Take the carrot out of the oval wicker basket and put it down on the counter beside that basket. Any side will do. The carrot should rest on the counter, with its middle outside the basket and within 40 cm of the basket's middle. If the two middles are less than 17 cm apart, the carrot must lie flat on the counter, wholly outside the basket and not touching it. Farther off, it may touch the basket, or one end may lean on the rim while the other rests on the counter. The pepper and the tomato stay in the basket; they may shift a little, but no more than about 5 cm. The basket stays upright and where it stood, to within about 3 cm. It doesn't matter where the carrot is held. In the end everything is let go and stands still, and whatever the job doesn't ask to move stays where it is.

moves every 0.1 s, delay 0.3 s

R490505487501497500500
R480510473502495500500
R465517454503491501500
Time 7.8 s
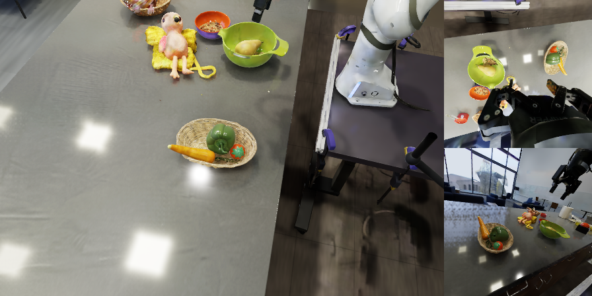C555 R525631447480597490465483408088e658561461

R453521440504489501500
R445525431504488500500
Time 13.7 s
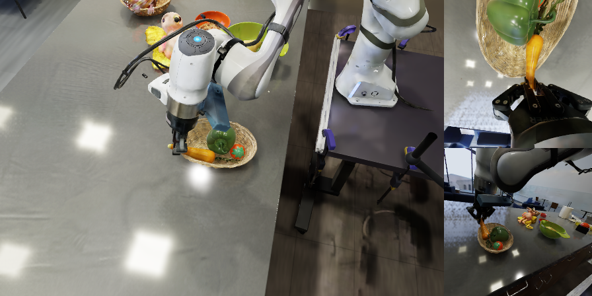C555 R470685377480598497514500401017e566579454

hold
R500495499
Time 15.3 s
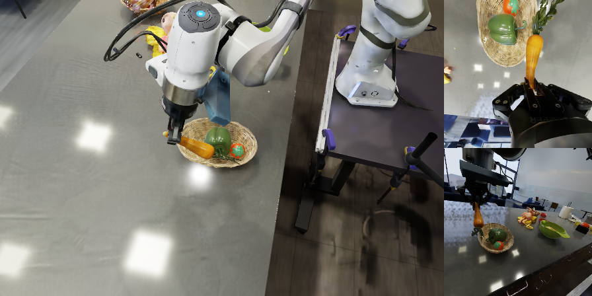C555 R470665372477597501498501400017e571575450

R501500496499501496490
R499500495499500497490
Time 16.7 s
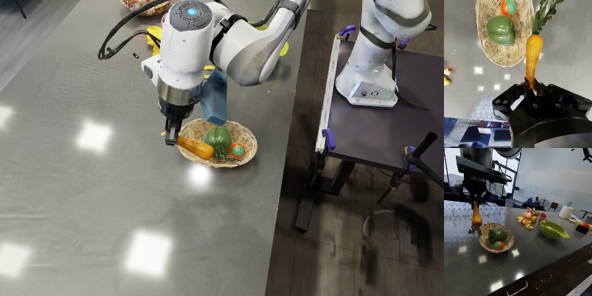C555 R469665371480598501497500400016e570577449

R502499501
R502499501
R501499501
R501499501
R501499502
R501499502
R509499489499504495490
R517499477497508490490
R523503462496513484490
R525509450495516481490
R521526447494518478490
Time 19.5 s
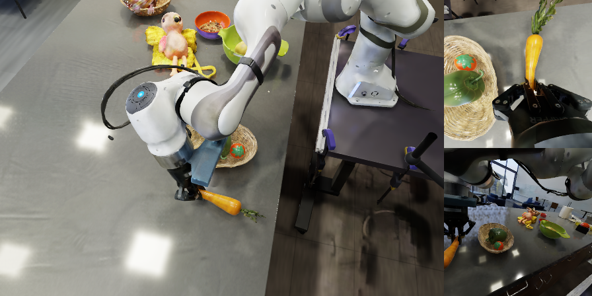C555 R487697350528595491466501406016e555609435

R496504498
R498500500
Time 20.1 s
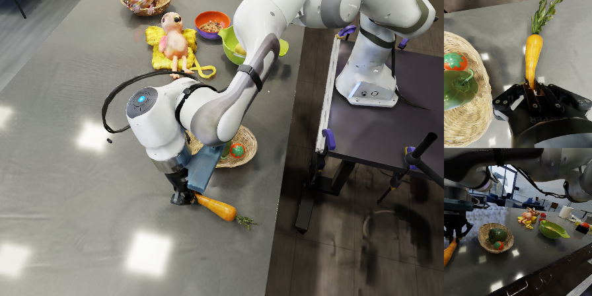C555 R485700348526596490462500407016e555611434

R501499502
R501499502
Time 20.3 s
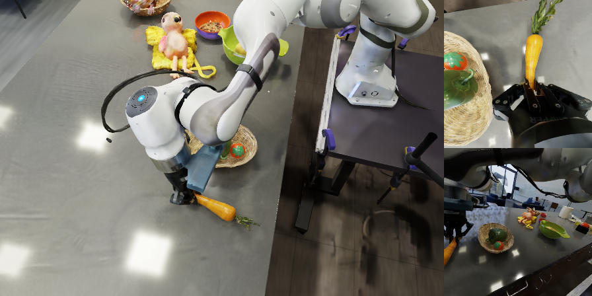C555 R485700348525596490462500407016e555611434

R501499502
R501499502
R501499502
R501499502
R501499502
R501499502
R502499502
R502499501
R502499501
R502500501500499499532
R501500501500500499532
R501500501500500499531
R501500501500500499523
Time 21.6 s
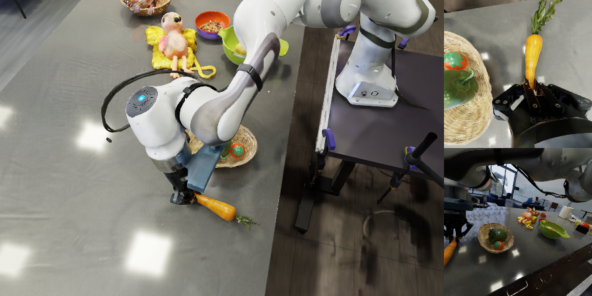C555 R485700348525596490462500407016e555611434

R501500501500500499515
R501500501500500499506
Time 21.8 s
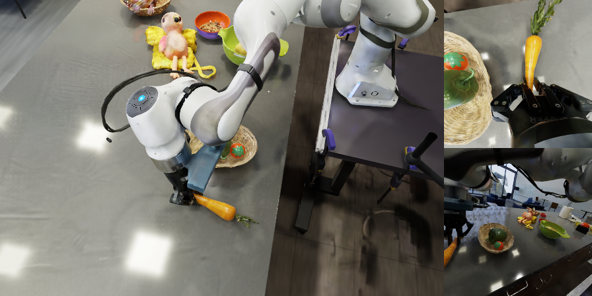C555 R485700348525596490462500407029e555611434

hold
hold
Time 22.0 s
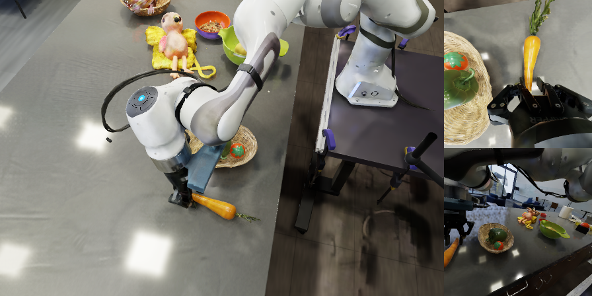C555 R485700348525596490462500407045e555611434

hold
hold
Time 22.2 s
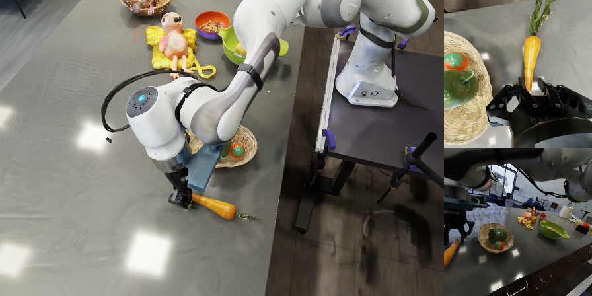C555 R485700348526596490462500407048e555611434

hold
hold
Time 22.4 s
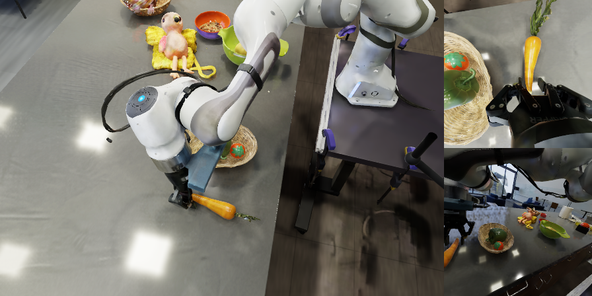C555 R485700348526596490463501407048e555611434

hold
R500484499499500500539
R500469499499500500539
R500447499499500500537
R501430499499500500528
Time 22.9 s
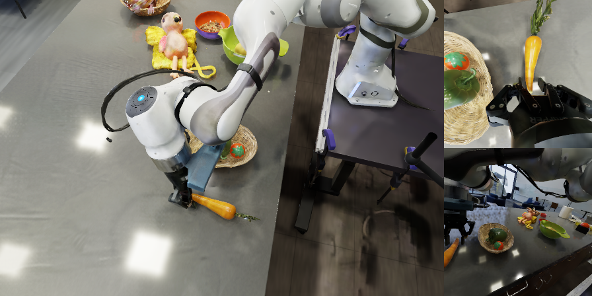C555 R485700348526596490462501407049e555611434

R501428498500500500520
R501434498500500500511
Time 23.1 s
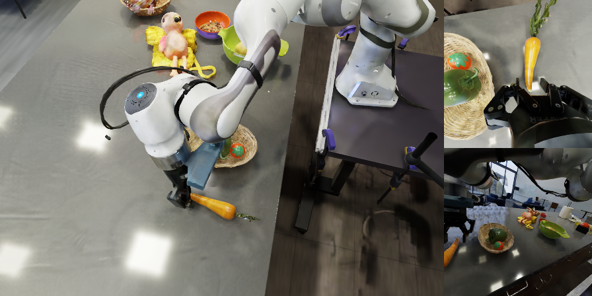C555 R485696349526596490463501407063e556610434

R501458496
R501481494
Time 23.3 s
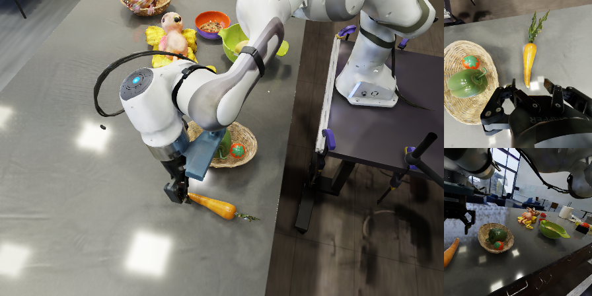C555 R485686349526596490463500407080e557606434

R501498493
R501505494
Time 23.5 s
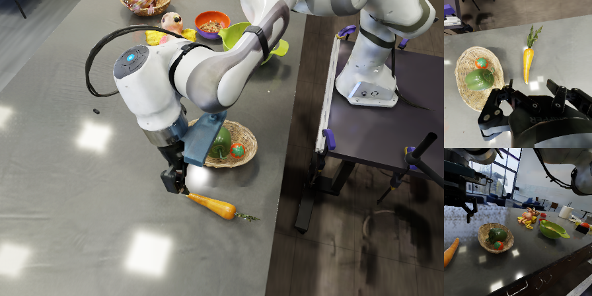C555 R485675350526596491464501407088e558604434

R500505494
R500505494
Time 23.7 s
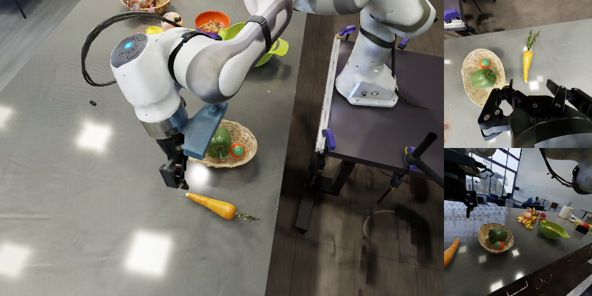C555 R485671350525596491464501407087e559603434

R499504494
R498502495
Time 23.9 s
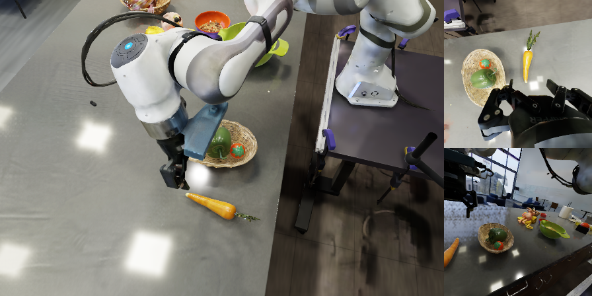C555 R485671350526596491464501407087e559603434

R497501497
R498500499
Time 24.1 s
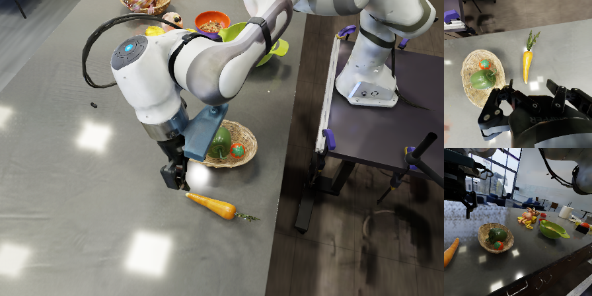C555 R485672349526596491464501407087e558603433

hold
hold
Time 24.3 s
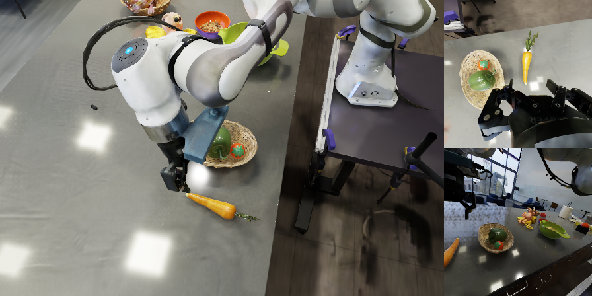C555 R485672348526596490463501407087e558604433

hold
hold
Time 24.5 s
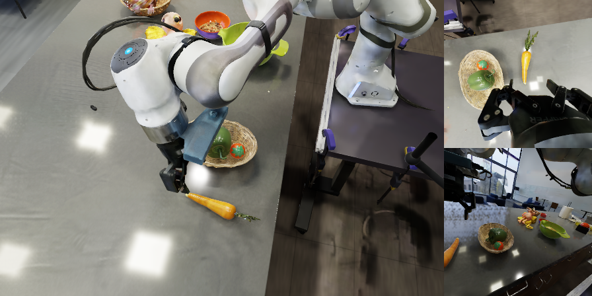C555 R485672348526596490463500407087e558605433

hold
hold
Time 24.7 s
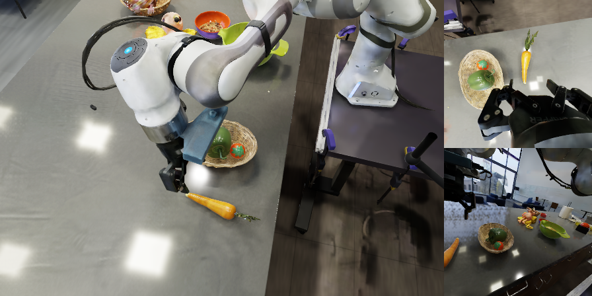C555 R485672348526596490463500407087e558605433

hold
hold
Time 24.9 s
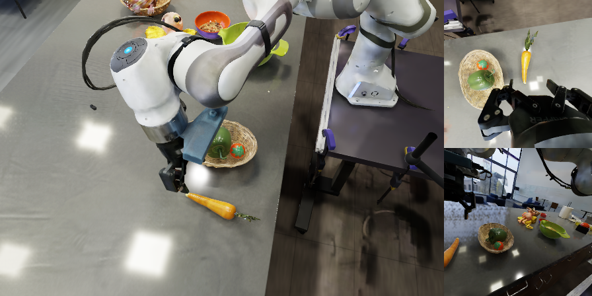C555 R485672348526596490463500407087e558605433

hold
hold
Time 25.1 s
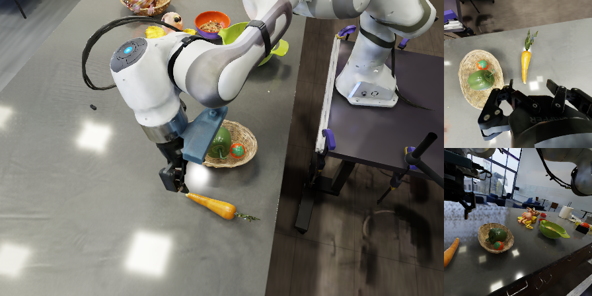C555 R485672348526596490463500407087e558605433

hold
hold
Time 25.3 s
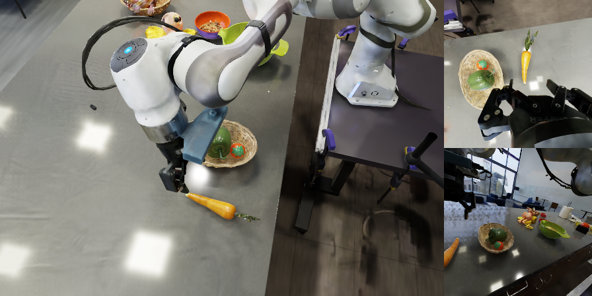C555 R485672348526596490463500407087e558605433

hold
hold
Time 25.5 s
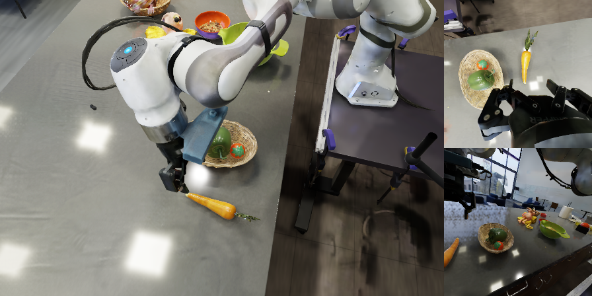C555 R485672348526596490463500407087e558605433

hold
hold
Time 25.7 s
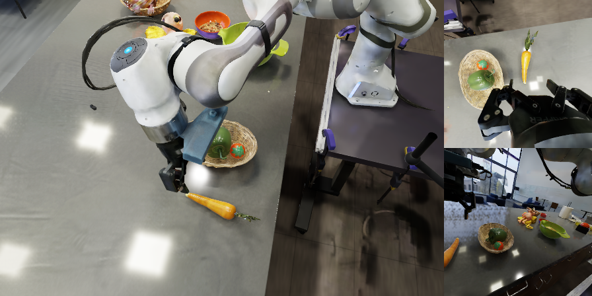C555 R485672348526596490463500407087e558605433

done
